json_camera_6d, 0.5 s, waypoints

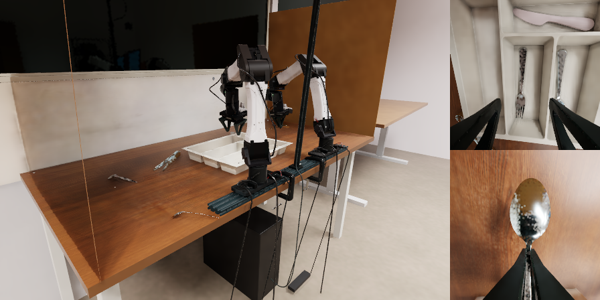R 316 -137 1522, 17 92 35, 70 14 -70, 6. L 36 -85 1205, 4 87 50, 75 31 -59, 61. Camera 428, 0 -95 -31
{"right": {"position": [0.316, -0.137, 1.522], "rotation": [0.690, -0.366, 0.625, 0.704, 0.136, -0.697], "gripper": 0.006}, "left": {"position": [0.036, -0.085, 1.205], "rotation": [0.665, -0.395, 0.634, 0.746, 0.309, -0.590], "gripper": 0.061}}

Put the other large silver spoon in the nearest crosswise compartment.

{"right": {"position": [0.267, -0.166, 1.462], "rotation": [0.629, -0.161, 0.760, 0.775, 0.206, -0.598], "gripper": 0.000}, "left": {"position": [0.047, -0.100, 1.190], "rotation": [0.627, -0.614, 0.480, 0.761, 0.349, -0.547], "gripper": 0.062}}
